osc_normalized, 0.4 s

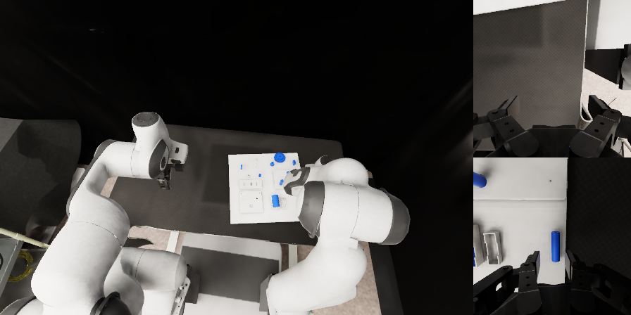R 403 -326 65, -1 1 -100, 15 -99 -1, 33. L 327 250 316, -2 -1 -100, -100 0 2, 85. Camera -81 -23 1156, 53 4 -85, 10 -100 2

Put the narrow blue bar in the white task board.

[0.000, -0.018, -0.033, 0.000, 0.000, 0.000, 0.22, 0.000, 0.000, 0.000, 0.000, 0.000, 0.000, -1.00]
